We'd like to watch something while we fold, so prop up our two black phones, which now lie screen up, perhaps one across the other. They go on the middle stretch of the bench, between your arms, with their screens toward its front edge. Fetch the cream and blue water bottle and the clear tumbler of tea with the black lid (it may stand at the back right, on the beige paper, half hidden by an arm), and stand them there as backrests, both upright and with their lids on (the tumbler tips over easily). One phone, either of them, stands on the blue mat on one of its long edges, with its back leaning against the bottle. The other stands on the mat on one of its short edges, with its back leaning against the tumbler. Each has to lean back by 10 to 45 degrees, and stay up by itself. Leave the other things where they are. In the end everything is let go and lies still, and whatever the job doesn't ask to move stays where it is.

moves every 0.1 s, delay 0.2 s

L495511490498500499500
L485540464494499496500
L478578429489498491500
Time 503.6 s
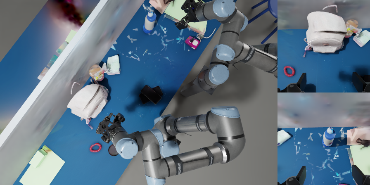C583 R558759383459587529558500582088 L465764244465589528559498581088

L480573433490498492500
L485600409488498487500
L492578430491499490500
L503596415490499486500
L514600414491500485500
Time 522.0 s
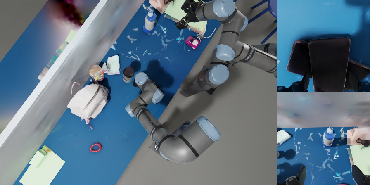C583 R558759383459587529558500582088 L526859289524595479566500575078

L500504500
L500504500
L501504500
L501503500
L501503500
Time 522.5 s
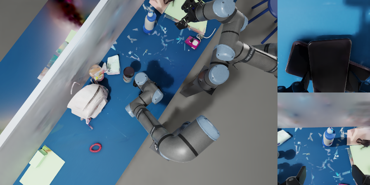C583 R558759383459587529558500582088 L526860289524595479566500575078

hold
hold
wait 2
L500499500500500500495
L500498500500500500495
L500497500500500500491
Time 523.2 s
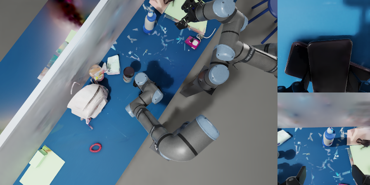C583 R558759383459587529558500582088 L526861289524595479566500575078

L500497500500500500491
L500496501500500500491
L500495501500500500492
L499485501500500500487
L499474501501500500488
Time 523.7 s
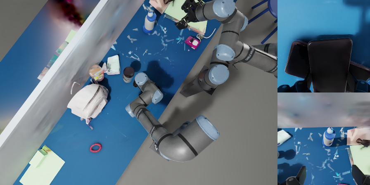C583 R558759383459587529558500582088 L526860289524595479566500575069

L504468509506500507488
L508465517511499513490
L513465524515498518490
L516466528518498522490
L518466531520498524490
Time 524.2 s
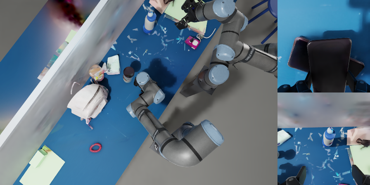C583 R558759383459587529558500582088 L527853291518597484565500576069

L519465532521498524490
L519465533522498525490
L519465533522497525490
L519465533522497525490
L519464533522497525490
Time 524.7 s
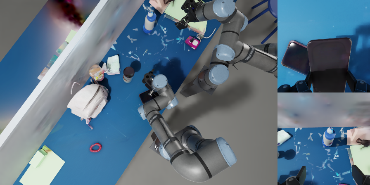C583 R558759383459587529558500582088 L533842302491599507564500577069

L515472525517498519490
L510480517512499513490
L506488509507499507490
L503493505504500503490
L501496502
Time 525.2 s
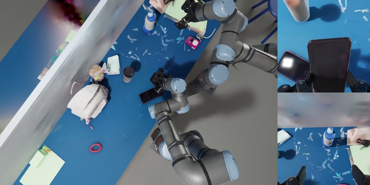C583 R558759383459587529558500582088 L537835308474594522562499578069

L500497501
hold
hold
hold
hold
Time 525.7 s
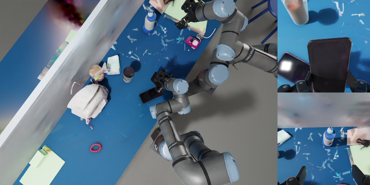C583 R558759383459587529558500582088 L537834309473593524562498578069

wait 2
L499502501
L496503503501499501490
L491506508502499502490
L485508512504500504490
L478512516506500506490
L472514518508500507490
L466515519510500509490
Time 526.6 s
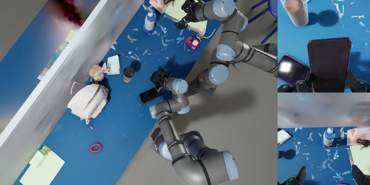C583 R558759383459587529558500582088 L534836311470592527562497578069

L462516519511499510490
L459516517511499511490
L457515514512499512490
L456513511512499513490
L456511506512498514490
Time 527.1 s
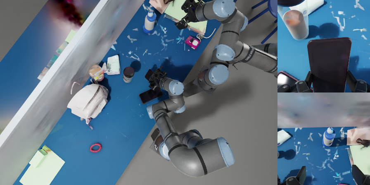C583 R558759383459587529558500582088 L523840317461585536562495578069

L457509502512498515490
L459506497512498515490
L462504493511497515490
L466501489510497514490
L470499487509497513490
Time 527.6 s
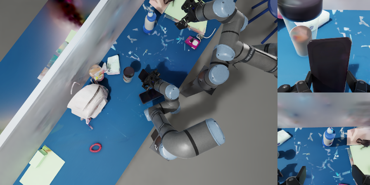C583 R558759383459587529558500582088 L511843318450574545562494578069

L474498486508497512490
L478497486506498510490
L483497488505498508490
L488497491504498506490
L493498494502499504490
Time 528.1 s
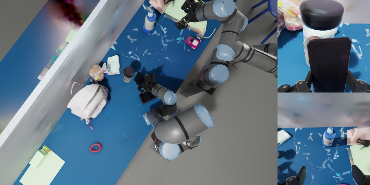C583 R558759383459587529558500582088 L503842314440563549560495580069

L496499496
L498500498
hold
hold
hold
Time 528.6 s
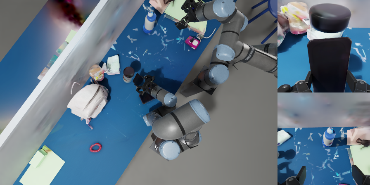C583 R558759383459587529558500582088 L501842313438560550560496580069

hold
hold
L498503502
L495506503
L493507505
L492508506
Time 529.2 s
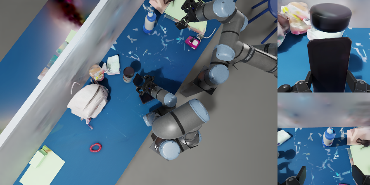C583 R558759383459587529558500582088 L501842313437560550560496580069

L493507505
L494506505
L496504504
L497503503
L498502502
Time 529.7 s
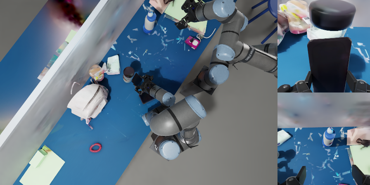C583 R558759383459587529558500582088 L499845314437560550560496580069

L499501502
L499500501501500500519
L500500501501500500519
L500499501501500500519
L501499500500500500519
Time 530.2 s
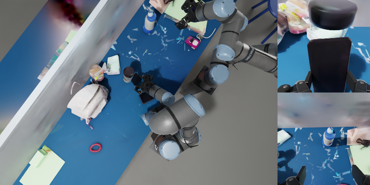C583 R558759383459587529558500582088 L498845315437560550560496580069

L501499500500500500512
hold
L508491495
L515482490
L514461490
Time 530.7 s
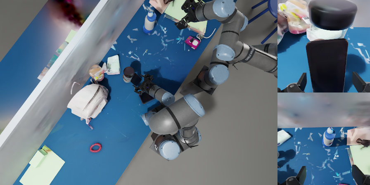C583 R558759383459587529558500582088 L499845315437560550560495580087

L511442492
L507449495
L504461496
L502477498
L501488499
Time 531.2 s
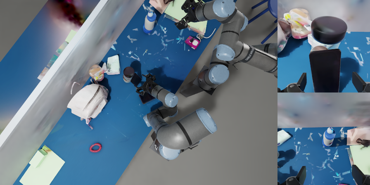C583 R558759383459587529558500582088 L502832312437560550560495580087

L501494499
L500497500
hold
hold
hold
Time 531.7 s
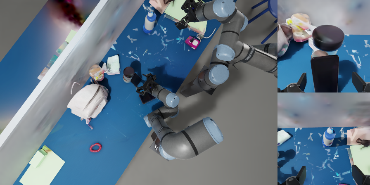C583 R558759383459587529558500582088 L502829312437560550560495580087

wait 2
R495503503
R480512511499500498500
R460526523498500496500
R439546538497500494500
R424566553496500492500
R418587566495500491500
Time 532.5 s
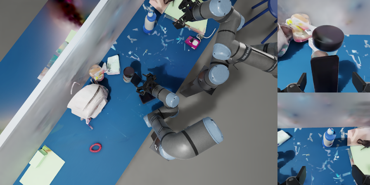C583 R552762386461588528558500582088 L502829312437560550560495580087

R436574555495500493500
R441584559495499493500
R450589559495499494500
R457589557495499494500
R468577547495500496500
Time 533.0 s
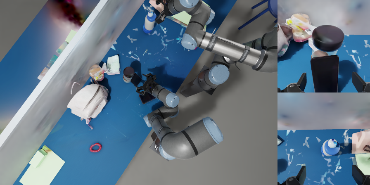C583 R531785403468592523557499582088 L502829312437560550560495580087

R479555533497500497500
R488534520
R494518511
R497508505
R499503503
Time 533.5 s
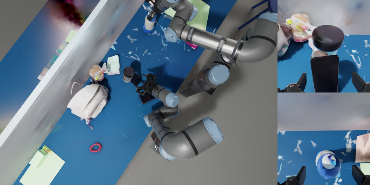C583 R524804415472594520557500582088 L502829312437560550560495580087

hold
hold
hold
hold
hold
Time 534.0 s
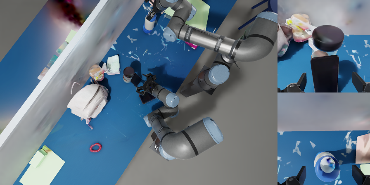C583 R524805416472594520557500582088 L502829312437560550560495580087

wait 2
R500504499500500500494
R500509499500500500494
R500514499500500500494
R500517499
R500518499
R500517499
R500515500
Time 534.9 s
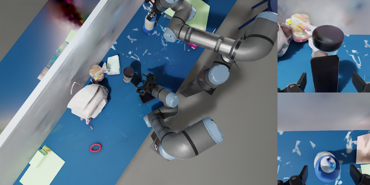C583 R524807415472594520557500582081 L502829312437560550560495580087

R500514500500500500493
R500513500500500500493
R500512500500500500493
R500512500
R500511500
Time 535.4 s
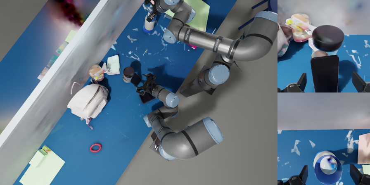C583 R524811415472594520557500582076 L502829312437560550560495580087

R500510500
R500509500
R500509500
R500508500
R500508500
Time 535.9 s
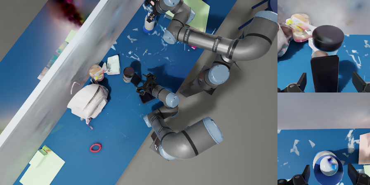C583 R524813415471594520557500582075 L502829312437560550560495580087

R500507500
R500507500
R500507500
R500507500
R500507500
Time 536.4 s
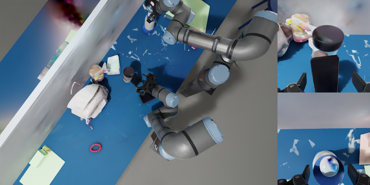C583 R524814415471594520557500582075 L502829312437560550560495580087

R500507500
R500507500
R500507500
R500507500
R500505500
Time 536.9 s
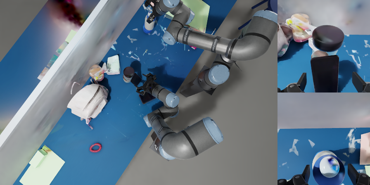C583 R524816415471594520557500582075 L502829312437560550560495580087

R500504500
R500504500
R500503500
R500503500
R500502500
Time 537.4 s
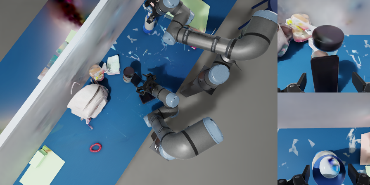C583 R524817415472594520557500582075 L502829312437560550560495580087

hold
hold
hold
R500498499500500500491
R500497499500500500491
R500496499500500500481
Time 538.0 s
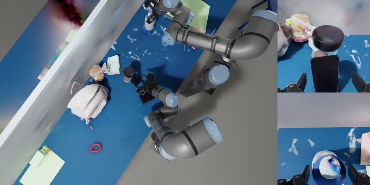C583 R524817415472594520557500582075 L502829312437560550560495580087

R500495500500500500481
R500494500500500500481
R500493500500500500482
R500485500500500500487
R500475501500500500487
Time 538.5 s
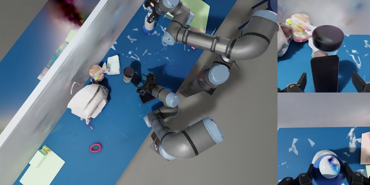C583 R524817415472594519557500582061 L502829312437560550560495580087

R500477501500500500487
R499481501
R500487501
R500492501
R500494500
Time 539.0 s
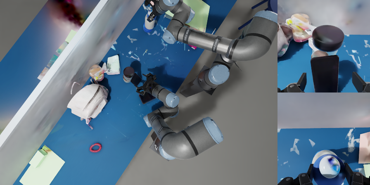C583 R524812415473594519557500582061 L502829312437560550560495580087

R500495500
R500496500
R500497500
R500499500
hold
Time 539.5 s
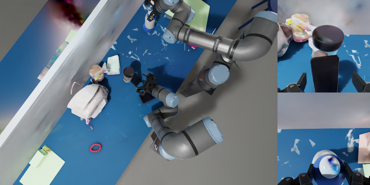C583 R524811415472594519557500582061 L502829312437560550560495580087

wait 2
R496501493
R485502473
R473503444
R462503413
R456504387
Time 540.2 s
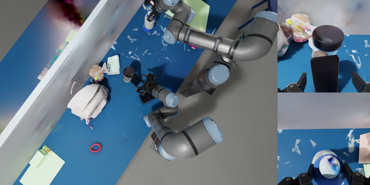C583 R521811409472594519557500582061 L502829312437560550560495580087

R466504405
R470504396
R476504397
R481504399
R486503416
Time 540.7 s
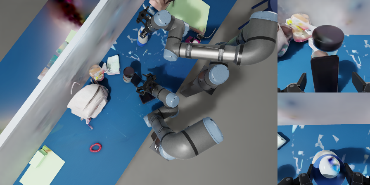C583 R510811382472594519557500582061 L502829312437560550560495580087

R492503441
R496502465
R499502481
R500501491
R501501496
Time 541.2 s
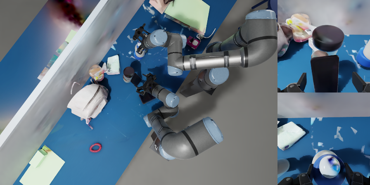C583 R506812362472594519557500582061 L502829312437560550560495580087

R501501498
hold
hold
hold
hold
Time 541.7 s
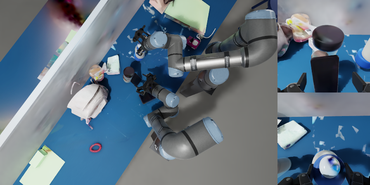C583 R507812361472594519557500582061 L502829312437560550560495580087

R500504501
R500508501
R499510501
R499512501
R499511501
R499510500
R499508500
R500506500
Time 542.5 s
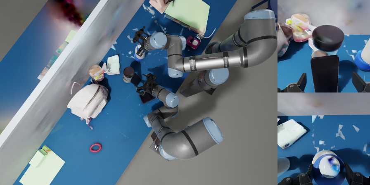C583 R507815361472594519557500582061 L502829312437560550560495580087

R500504500
R500503500
R499501500500500501527
R499500500500500501527
R499499500500500500527
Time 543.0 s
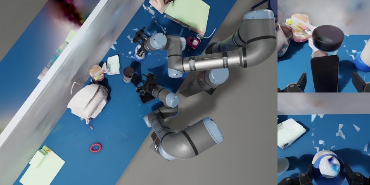C583 R507816361472594519557500582061 L502829312437560550560495580087

R499498500500500500527
R500486500500500500519
R500473500
R515461503
R530452506
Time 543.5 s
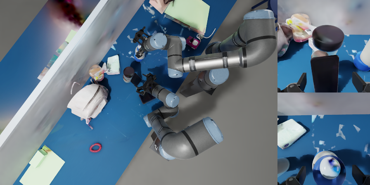C583 R507814361472594520557500582088 L502829312437560550560495580087

R544448509
R554446511
R559445511
R561445511
R547458508
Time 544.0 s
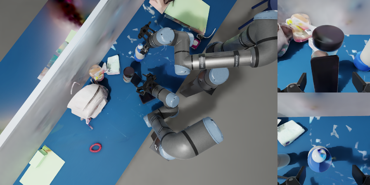C583 R519799363472594520557500582088 L502829312437560550560495580087

R533471506
R519483503
R510491501
R505495501
R503497500
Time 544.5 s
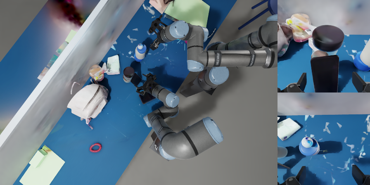C583 R528791365472594520557500582088 L502829312437560550560495580087

R501499500
hold
hold
hold
hold
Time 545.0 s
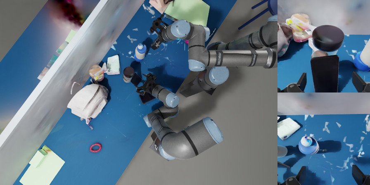C583 R529790365472594519557500582088 L502829312437560550560495580087

L501502500500499499500
L501506500500498496500
L502513499500496491500
L503520499499493486500
L505527497499489480500
L507534494499485475500
L511539490498481471500
L515542486498477467500
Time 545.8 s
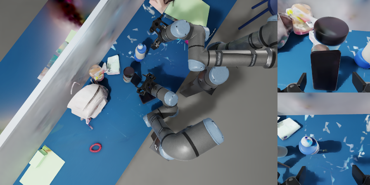C583 R529790365472594519557500582088 L503835312443568545553489584087

L519543481496474465500
L523541476495470464500
L527538471494467463500
L531534467492465464500
L534529465491464466500
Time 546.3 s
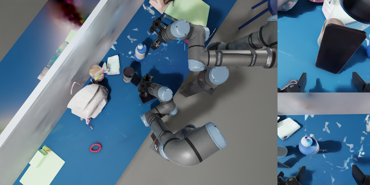C583 R529790365472594519557500582088 L509849306463589528520478596087

L536523464490464468500
L536517464489465471500
L535511466489467474500
L532506470490471478500
L527503475491476483500
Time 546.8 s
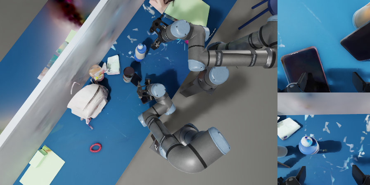C583 R529790365472594519557500582088 L519856295488599509478489597087

L520501481493482488500
L513500488495488492500
L507499493497493496500
L503499497499496498500
hold
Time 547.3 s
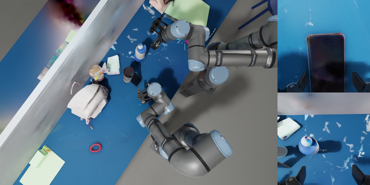C583 R529790365472594520557500582088 L525857290499600500461499592087

hold
hold
hold
L500503500
L500506500
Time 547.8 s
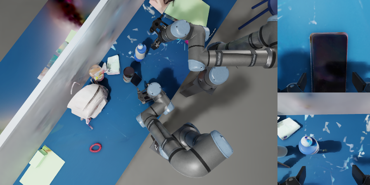C583 R529790365472594520557500582088 L525857289500600500459500591087

L500508500
L500510500
L500510500
L500509500
L500509499
L500508499
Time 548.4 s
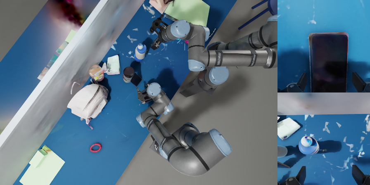C583 R529790365472594520557500582088 L525859289500600501459499591087

L500507499
L500507500
L501506500
L501506500
L501506500
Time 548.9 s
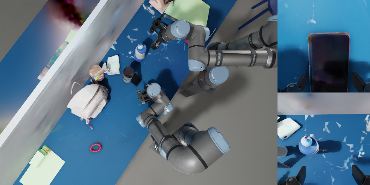C583 R529790365472594520557500582088 L525861289500600501459499591087

L501505500
L501505500
L501505500
L501505499
L501505499
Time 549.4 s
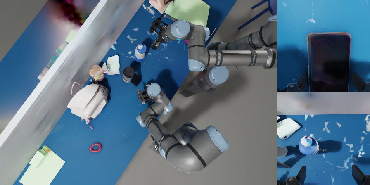C583 R529790365472594520557500582088 L525862289500600501459499591087

L501505499500501500500
L500506500
L500505500
L500504500
L500503500
